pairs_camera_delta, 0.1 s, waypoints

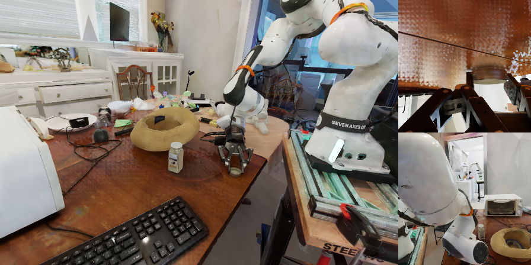R 134 139 707, -9 85 -52, 100 9 -1, 43. Camera 421, 8 -91 -41

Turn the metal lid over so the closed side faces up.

position x=+1 y=-2 z=-1 rotation rx=-0.1 ry=-0.1 rz=-0.1 grip=-40
